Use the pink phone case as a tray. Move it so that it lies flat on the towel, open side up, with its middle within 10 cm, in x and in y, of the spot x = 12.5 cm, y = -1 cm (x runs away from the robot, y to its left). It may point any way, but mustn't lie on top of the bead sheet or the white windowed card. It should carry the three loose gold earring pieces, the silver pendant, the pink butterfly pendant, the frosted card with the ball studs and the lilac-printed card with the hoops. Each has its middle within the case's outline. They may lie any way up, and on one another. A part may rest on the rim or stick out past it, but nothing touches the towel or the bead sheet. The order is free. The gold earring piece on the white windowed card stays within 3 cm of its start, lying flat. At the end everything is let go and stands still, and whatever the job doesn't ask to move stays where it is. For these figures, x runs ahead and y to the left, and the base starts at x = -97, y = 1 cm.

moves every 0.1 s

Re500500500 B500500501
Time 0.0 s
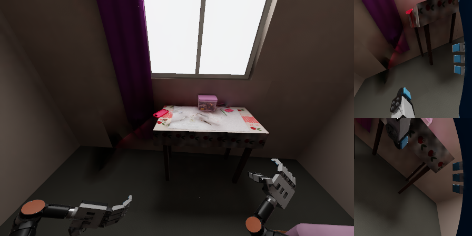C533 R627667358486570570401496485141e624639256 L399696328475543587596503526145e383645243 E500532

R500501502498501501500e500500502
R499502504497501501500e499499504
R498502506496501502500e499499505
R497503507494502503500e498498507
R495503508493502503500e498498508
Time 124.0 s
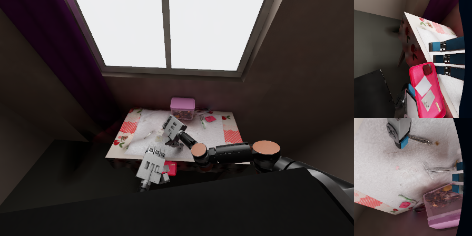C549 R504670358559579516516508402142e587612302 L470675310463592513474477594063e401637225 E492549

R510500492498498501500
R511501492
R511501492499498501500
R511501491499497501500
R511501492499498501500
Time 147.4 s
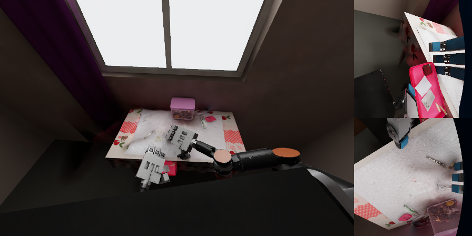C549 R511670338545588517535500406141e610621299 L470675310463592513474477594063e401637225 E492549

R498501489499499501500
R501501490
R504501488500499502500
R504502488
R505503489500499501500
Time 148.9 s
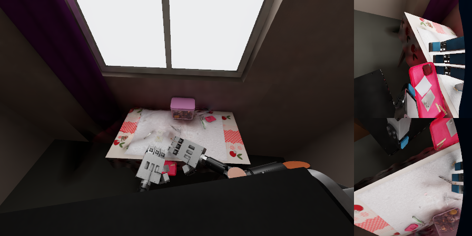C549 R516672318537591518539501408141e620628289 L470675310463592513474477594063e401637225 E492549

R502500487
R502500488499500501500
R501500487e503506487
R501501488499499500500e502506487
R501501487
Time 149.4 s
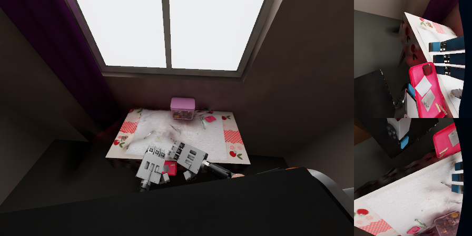C549 R517672312537592517540501408141e621630283 L470675310463592513474477594063e401637225 E492549

R501500486
R500500487499500500500
R500500488498499501500
R500500487
R501500489e500505486
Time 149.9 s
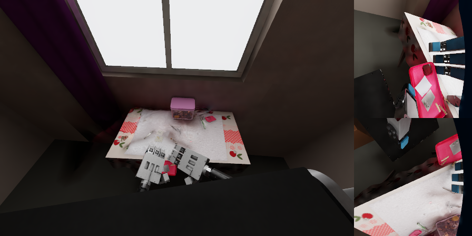C549 R517672305536592516541500409141e621632280 L470675310463592513474477594063e401637225 E492549

R500500490e500505485
R500501490
R500500491499500500500
R499500493
R500493495
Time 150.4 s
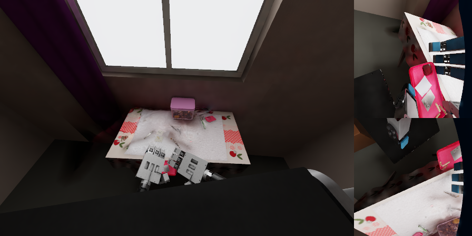C549 R517671301536592515541499409141e621634275 L470675310463592513474477594063e401637225 E492549

R502487496e501502491
R507485501e506502492
R512484504
R507491503
R501498501
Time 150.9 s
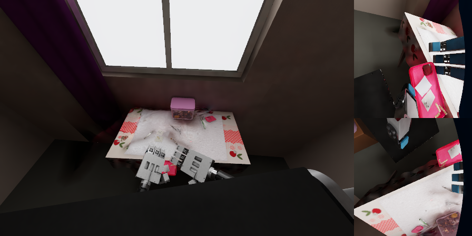C549 R520665301536592515541498409141e623634274 L470675310463592513474477594063e401637225 E492549

hold
hold
R502498506 L500499499
R504496511
R505495513 L500499498
R505495513501501500500e504500497 L500499497
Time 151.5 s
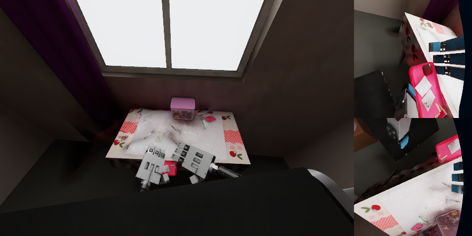C549 R522663305536592515541499409141e625633276 L470675309463592513474477594063e401637225 E492549

R505496512e503501494 L500499498
R504497510500500500500 L500498498
R504497512501500499500 L500498497
R504497513 L500498497
R503497513501501499500e500500500 L500497498
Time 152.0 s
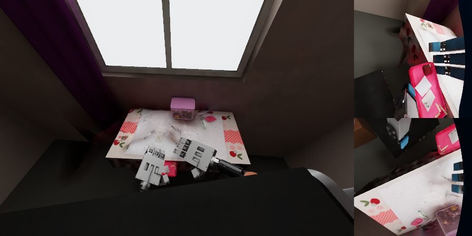C549 R525662312537591516540500408141e626632278 L470674308463592513474477594063e401637224 E492549

R503497513e498501498 L500498498
R502497512 L501496498
R503497513500501499500 L502493498
R502498514501501498500 L502492498
R501498514 L502492499
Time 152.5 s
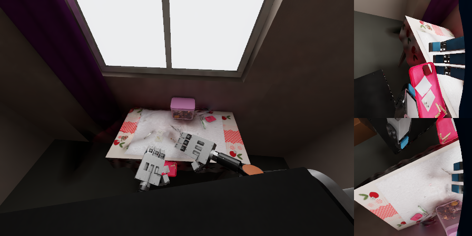C549 R526661319539591516539500408141e625631280 L470671308463592513474476594063e402637223 E492549

R502498513500500499500e498499503 L502493499
R502498513500500498500e497499503 L501493498
R501498512 L501493498
R502498512501501499500 L502493499
R502498511 L502494499
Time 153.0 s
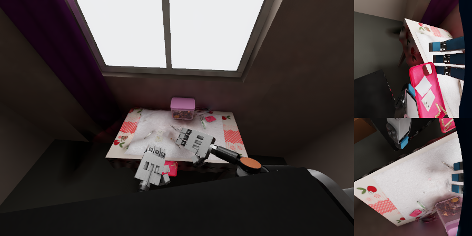C549 R527660326542589516538499408140e625630283 L471667307463592513474476594063e403637221 E492549

R501498509 L501495499
R501499508 L501495499
R501499506500501499500 L501496499
R501499506 L501498498
R500499506 L501499498500498500500
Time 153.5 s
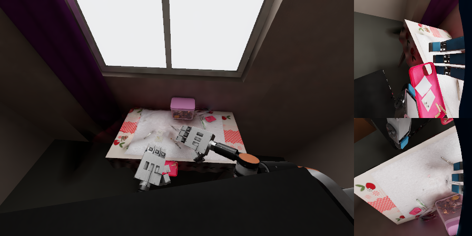C549 R527659330542589516538499407140e624629286 L472665306463592513474477594063e404637221 E492549

R501499506e502495509 L502499498
R501499506501500499500e501495509 L502499498500498500500
R501499506 L501498498
R501499504 L501499498500499500500
R501499504 L501499498500498500500
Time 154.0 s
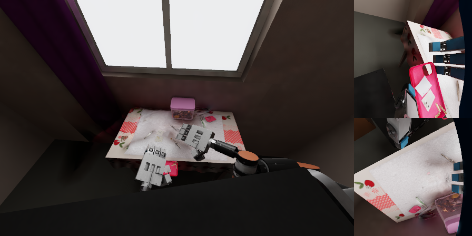C549 R528659332543589517538499407140e625627289 L472665306462592511470476592063e406636220 E492549

R501499504 L501499498
R500499503 L501499499
R500500503 L501499499500499500500
R501500503500500499500
R501499502 L501499499
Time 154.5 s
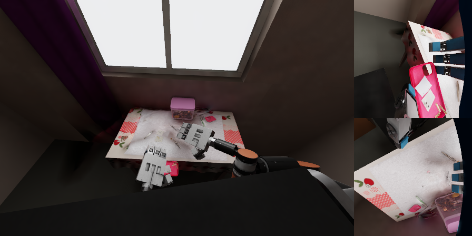C549 R528659334544588517537499407140e625626290 L473665305462592511469476592063e408636219 E492549

R500499502 L501499499500499500500
R500500502
R500500502 L501500499
R500499503 L501499499500499500500
R500499503 L501499499
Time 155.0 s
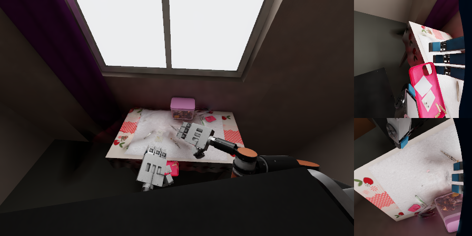C549 R528659335544588517538499407141e625626291 L473665305462592510468476592063e409635219 E492549

R501499503 L501500498500498500500
R501500502
R500500502500501499500 L501499499
hold
hold
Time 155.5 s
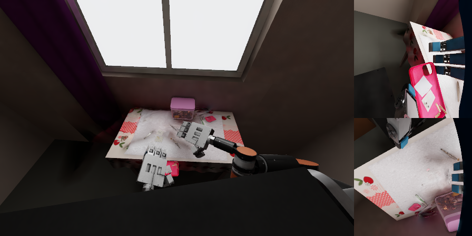C549 R528659336545588516537499407140e624625291 L473665304462592510466477591063e410635219 E492549

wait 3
B499498495
B499496490
B498494486
B498492483
B498492481
B497491480
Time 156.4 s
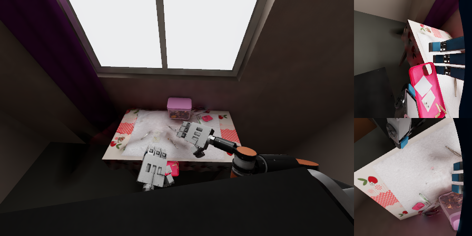C549 R529657333545588516537499407140e625624288 L474663301462592510466476591063e411633215 E492549

B497491479
B497491479
B497491479
B496491479
B497494484
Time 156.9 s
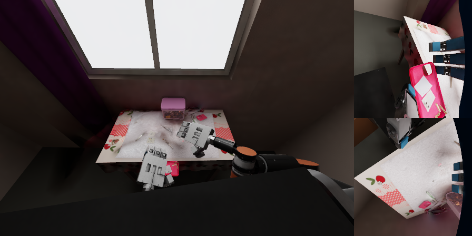C549 R529661333545588516537499407140e625628288 L474667301462592510466476591063e411638215 E492549

B497496489
B498497493
hold
hold
hold
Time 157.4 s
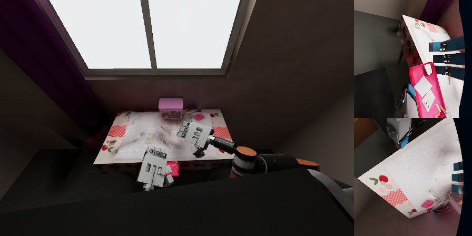C549 R528661333545588517537499407141e624628289 L473667301462592509466476591063e411638215 E492549

hold
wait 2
R501502501 L501504501
R501504501 L501507502
R501504501 L501507503
R501503501 L501507503
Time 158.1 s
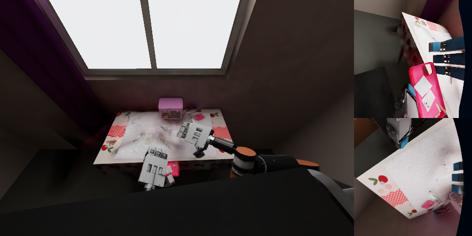C549 R528663333545588517537499407141e625628288 L474670301462592509466477591063e411638216 E492549

R501503501 L500506503
R501503500 L500505502
R501503500 L501504502
R501502501 L501504502
R501502501 L500504502
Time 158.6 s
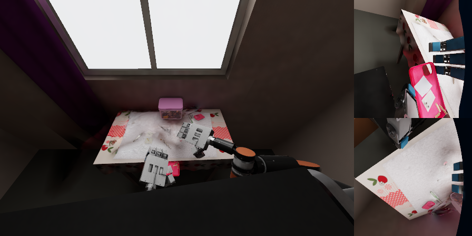C549 R529664334545588517537499407141e625628287 L475673302462592509466477591063e411637217 E492549

L500502501
R500502500 L500502500
R500502500 L500503500
R501502500 L500503500
R501502501 L500502501
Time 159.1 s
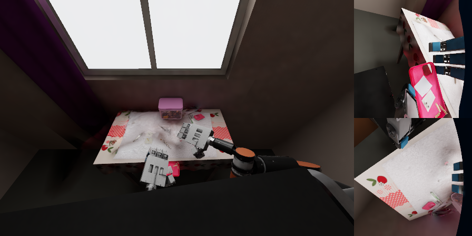C549 R529665334545588517537499407141e626629287 L475674302462592509466476591063e411637218 E492549

R501502501501500500500 L500502501
R501502500 L500502500
R500502500 L499502500
R500502501 L499502500
R501502500 L500502500
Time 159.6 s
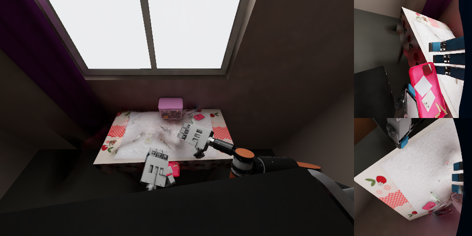C549 R529666334545588518538499407141e626629286 L475676302462592509466476591063e411637218 E492549

R501502500 L500502500
L500502501
R500501500 L500502501
R500502500 L500502500
R501502501 L500502500
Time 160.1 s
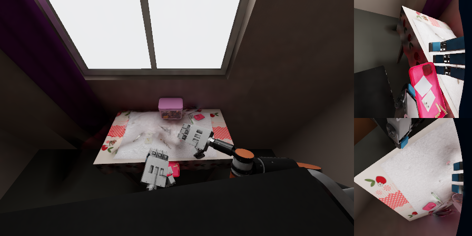C549 R529667334545588518538499407141e626629285 L475677302462592509466476591063e411637219 E492549

hold
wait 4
L500500501
L500500502
L500500502
L500500502
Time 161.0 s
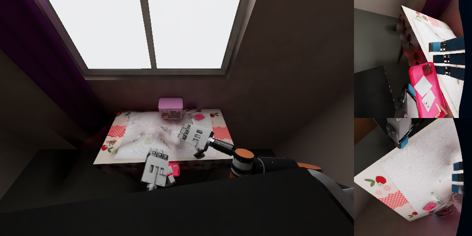C549 R530668334545588518537499407141e626629285 L475677303462592509466476591063e411637219 E492549

L499500502
L499500502
L500500502
L500500502
L500500500
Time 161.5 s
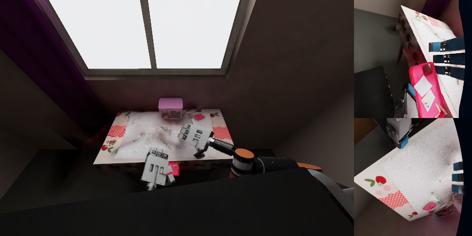C549 R530668334545588518537499407141e626630285 L474677304462592509466476591063e411637220 E492549

L500500500
hold
hold
L500500499
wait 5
R500502499
R500504499
R500504500
R500503500
R500502500
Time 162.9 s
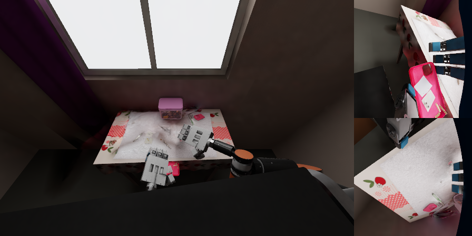C549 R530669334545588518537499407141e626630284 L474677304462592509466476591063e411637219 E492549

R500502500
R500502499
R500502499
R500502500
R500502500
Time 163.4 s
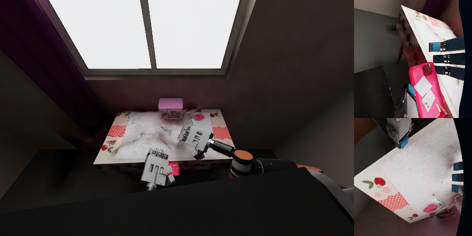C549 R530671334545588518537499407141e626630284 L474677304462592509466476591063e411637219 E492549

R500502500
R500502500
R500502499
R500502499
R499502500
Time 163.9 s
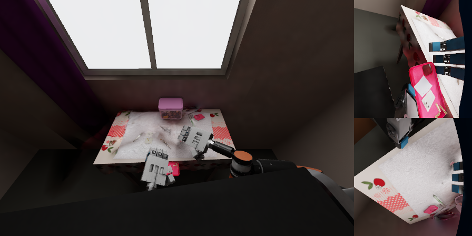C549 R530672334545588518537499407141e626631283 L474677304462592509466476591063e411637219 E492549

R499502500
hold
hold
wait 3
R503501498
R506502497
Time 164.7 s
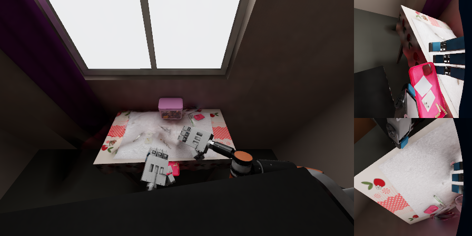C549 R530672334545588518537500407141e627631282 L474677304462592509466476591063e411637219 E492549

R509501494
R511501492
R507501495
R507500495499501501500
R510500492
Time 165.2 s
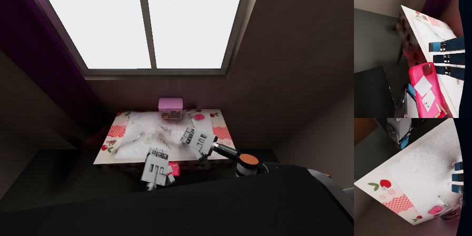C549 R535672330544588517537499407141e632632279 L474677304462592509466476591063e411637219 E492549

R510500492
R506500490
R503500487499501500500
R501500489
R498500490
